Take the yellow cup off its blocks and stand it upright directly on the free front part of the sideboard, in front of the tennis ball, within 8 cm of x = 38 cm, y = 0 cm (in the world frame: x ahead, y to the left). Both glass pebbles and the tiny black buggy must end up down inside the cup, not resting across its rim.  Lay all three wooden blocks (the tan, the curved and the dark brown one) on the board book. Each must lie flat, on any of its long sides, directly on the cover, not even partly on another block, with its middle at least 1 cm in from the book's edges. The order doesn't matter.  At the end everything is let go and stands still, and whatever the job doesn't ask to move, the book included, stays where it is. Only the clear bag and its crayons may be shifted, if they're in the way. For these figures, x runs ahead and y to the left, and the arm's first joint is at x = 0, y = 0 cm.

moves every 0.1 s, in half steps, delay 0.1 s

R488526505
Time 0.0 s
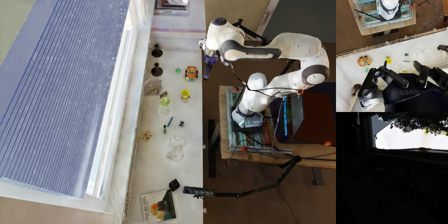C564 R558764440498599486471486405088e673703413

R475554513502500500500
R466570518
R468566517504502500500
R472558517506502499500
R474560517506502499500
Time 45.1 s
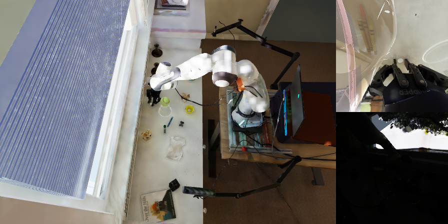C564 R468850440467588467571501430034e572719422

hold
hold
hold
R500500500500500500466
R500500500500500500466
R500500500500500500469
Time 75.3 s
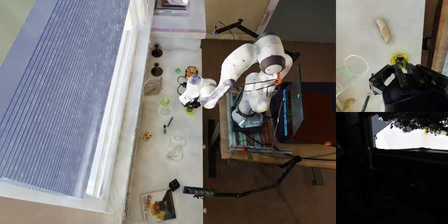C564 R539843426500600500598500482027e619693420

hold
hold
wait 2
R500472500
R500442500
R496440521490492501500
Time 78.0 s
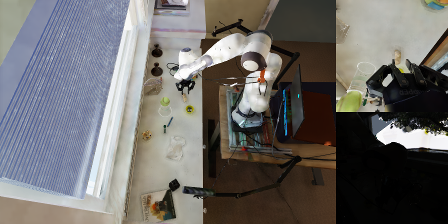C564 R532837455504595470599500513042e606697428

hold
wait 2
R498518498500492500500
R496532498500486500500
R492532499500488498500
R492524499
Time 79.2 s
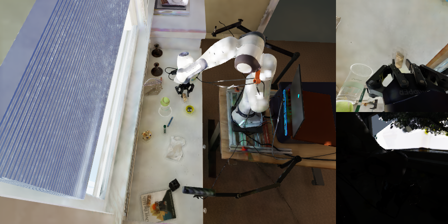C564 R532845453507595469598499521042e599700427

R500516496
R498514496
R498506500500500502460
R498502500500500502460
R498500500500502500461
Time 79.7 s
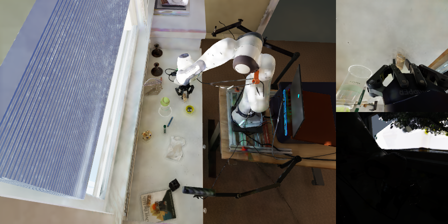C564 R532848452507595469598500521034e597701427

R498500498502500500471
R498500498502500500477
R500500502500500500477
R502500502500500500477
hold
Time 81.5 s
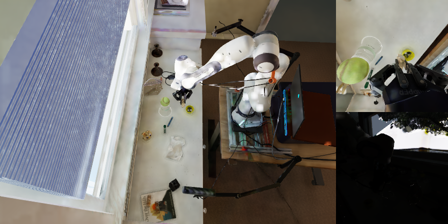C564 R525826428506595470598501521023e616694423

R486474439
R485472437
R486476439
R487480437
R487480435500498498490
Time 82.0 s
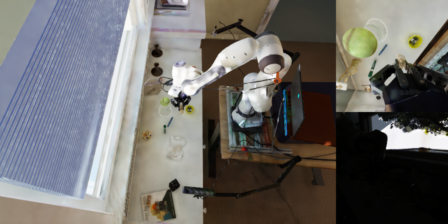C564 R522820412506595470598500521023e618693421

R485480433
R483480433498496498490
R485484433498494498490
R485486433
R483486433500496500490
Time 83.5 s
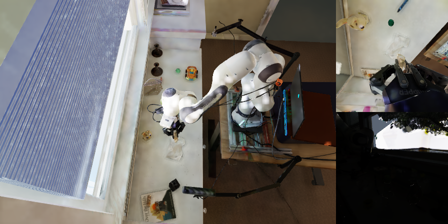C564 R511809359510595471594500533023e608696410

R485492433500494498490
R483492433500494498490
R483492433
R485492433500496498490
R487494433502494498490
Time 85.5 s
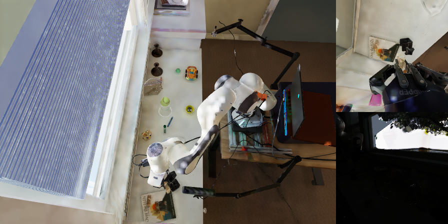C564 R498808287513595472590500543023e581723381

R494538444
R495544450
R498552460
R503558472
R504558479
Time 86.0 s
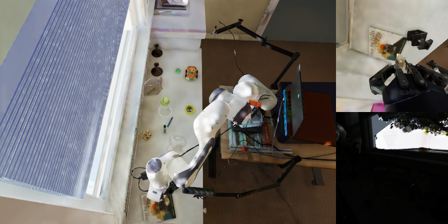C564 R498819274513595472590500543023e577736373

R503538486
R501526488
R501524488
R501532488
R501528488
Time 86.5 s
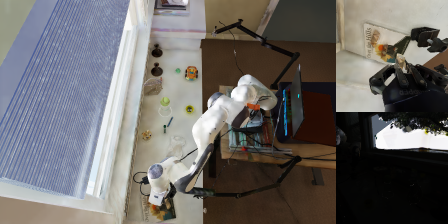C564 R499829271513595472590500543023e575741370

R499516492
R499512494
R500516496
R501516494
R501514492
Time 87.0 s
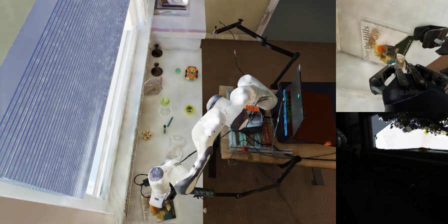C564 R499833269513595472590500543023e575744369

R499510494
R498508498
hold
hold
hold
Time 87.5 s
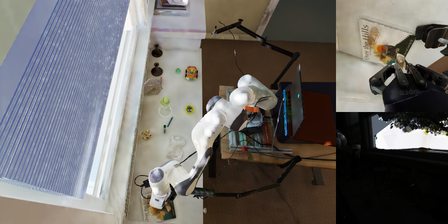C564 R500835268513595472590500543023e575746368

R500516496
R497528492
R497534488
R497524490
R499514494
R500512496
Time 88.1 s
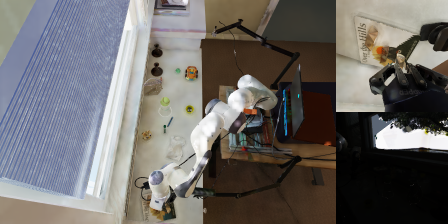C564 R499841266513595472590500543023e574750367

R499516494
R499516494
R497514494
R498510496
R500504496500498500514
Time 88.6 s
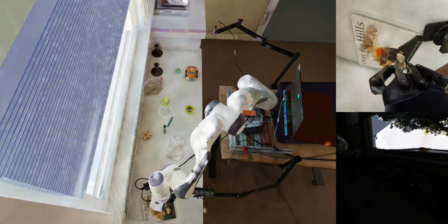C564 R499844265513595472590500543023e573753366

R502502498500498498512
R502502500500500498512
R500500500500500500505
R500500500
hold
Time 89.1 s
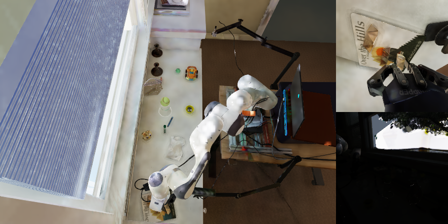C564 R499845265514595472590500543035e573754366

hold
hold
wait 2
R501472508
R501446514
R503408526
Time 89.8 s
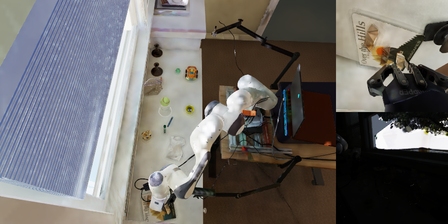C564 R499842266513595472590500543035e574752367

R505394532
R507402544500500498518
R510416553500500498518
R508466539500500498515
R506502517500500498505
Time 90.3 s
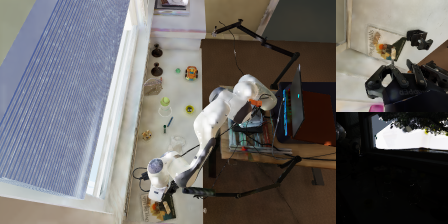C564 R499817276513595472590500543050e577734374

R502524502
R498516502
hold
hold
hold
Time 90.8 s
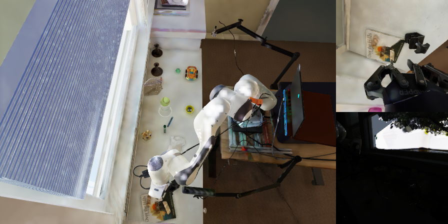C564 R500820278514595473590500543053e577732376

hold
hold
hold
hold
hold
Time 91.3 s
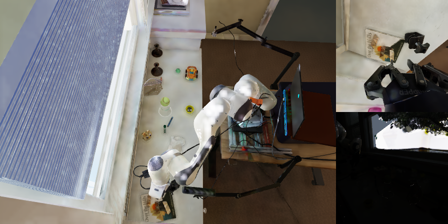C564 R500820278514595472590499543053e577732376

hold
hold
hold
hold
hold
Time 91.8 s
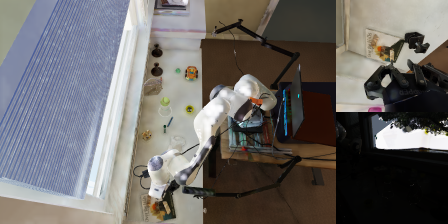C564 R500820278514595472590499543053e577732376

hold
hold
hold
hold
hold
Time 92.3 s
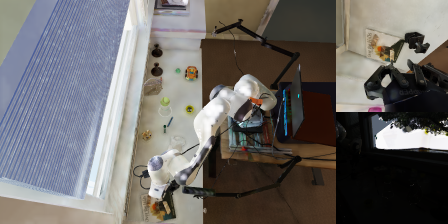C564 R500820278514595472590499543053e577732376

done
